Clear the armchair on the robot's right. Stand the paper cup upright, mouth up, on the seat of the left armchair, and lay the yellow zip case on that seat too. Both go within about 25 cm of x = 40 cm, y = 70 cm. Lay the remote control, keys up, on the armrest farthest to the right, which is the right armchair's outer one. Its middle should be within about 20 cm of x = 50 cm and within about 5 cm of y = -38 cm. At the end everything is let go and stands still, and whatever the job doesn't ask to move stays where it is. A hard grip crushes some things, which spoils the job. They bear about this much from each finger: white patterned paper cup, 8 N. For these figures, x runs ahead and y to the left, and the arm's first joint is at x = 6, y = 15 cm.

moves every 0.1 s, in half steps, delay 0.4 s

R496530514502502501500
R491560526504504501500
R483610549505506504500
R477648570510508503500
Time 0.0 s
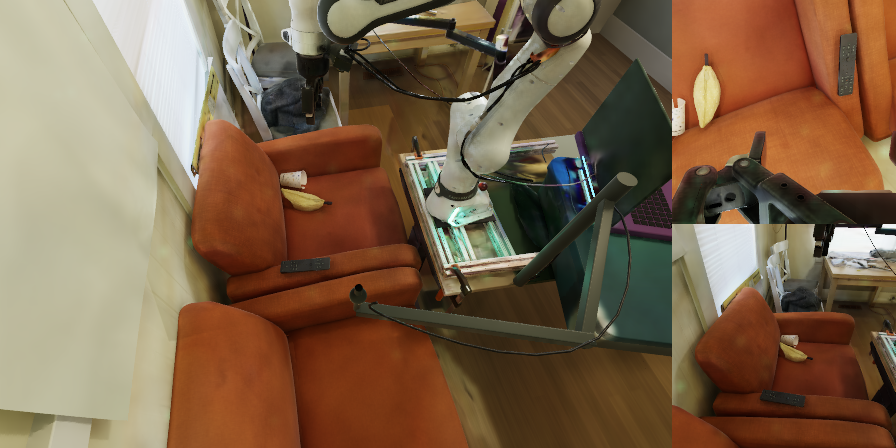C557 R484653434499598483486483403088e604576432

R476672582510508503500
R474682588512506503500
R472682588512504503500
R472680588512504503500
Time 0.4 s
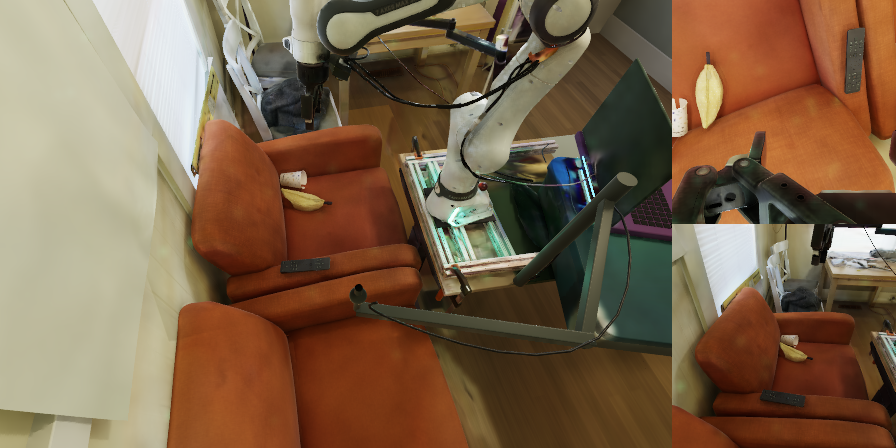C557 R483662437497599484483483403088e602576432

R470678587512504503500
R468678587511506505500
R466680586509506505500
R466682586509506505500
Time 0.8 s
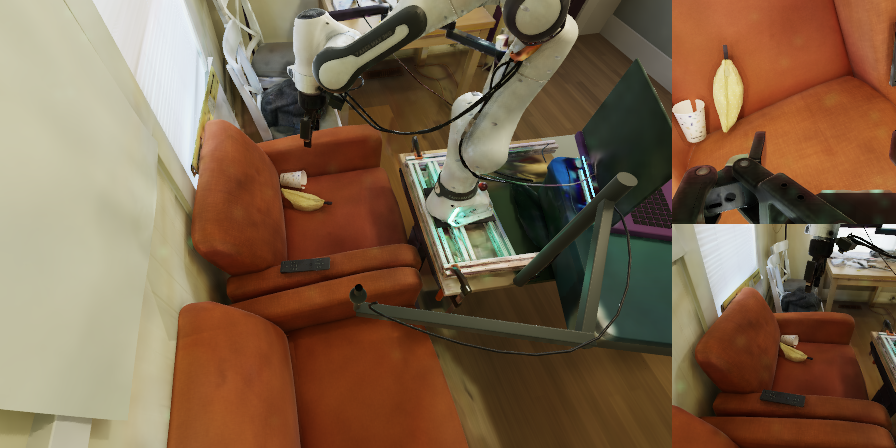C557 R480688449495599489478488403088e590576432

R463684589512506503500
R461684591512506503500
R455686589512506503500
R452688584509506505500
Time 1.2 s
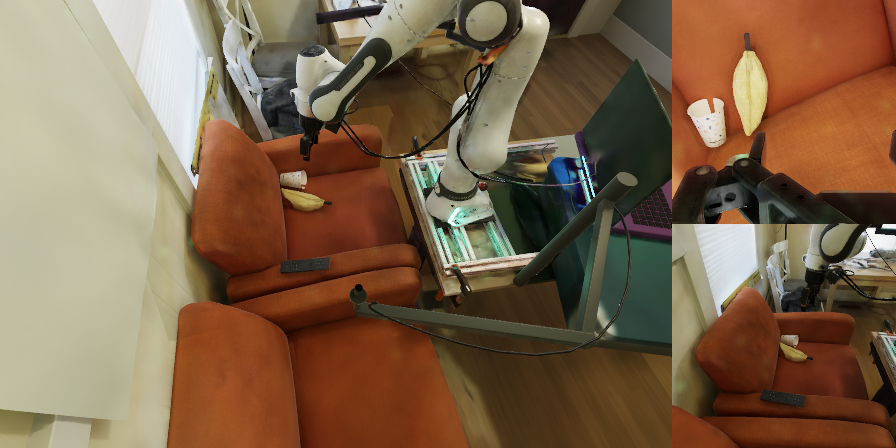C557 R477715460492600494474492404088e571580434

R453686574509504505500
R453682566507504504500
R456668548505502504500
R456654534
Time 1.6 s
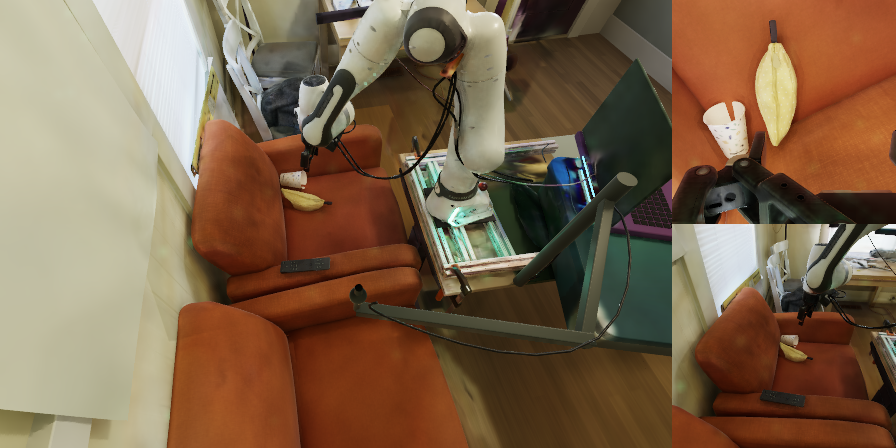C557 R475740472491600500469497405088e549591436

R459632522
R462616517
R465594515500498506500
R469578514500498506500
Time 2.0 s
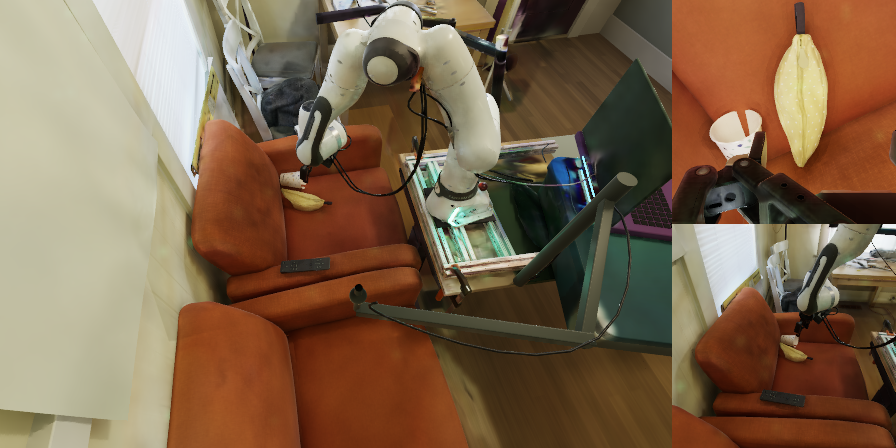C557 R472766480491600504466501406088e531608444

R474552514
R478530513
R480512511
R481504507
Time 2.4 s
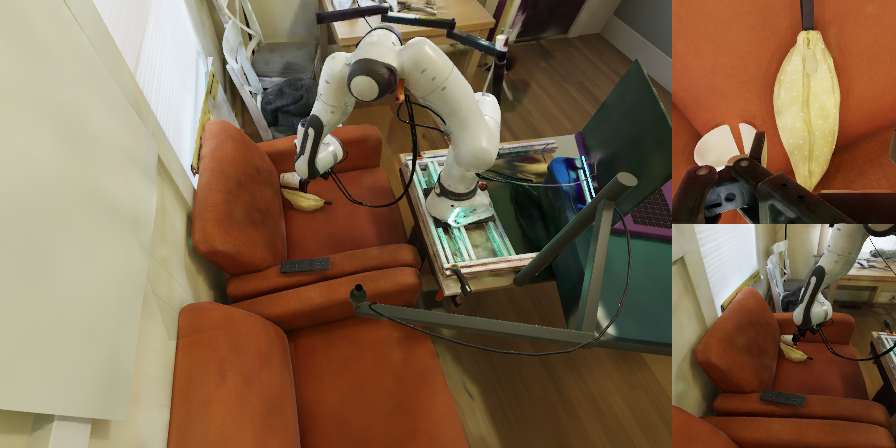C557 R469782481491600504466501406088e523622448

R484502506
R490502506
R496504505
R499504502
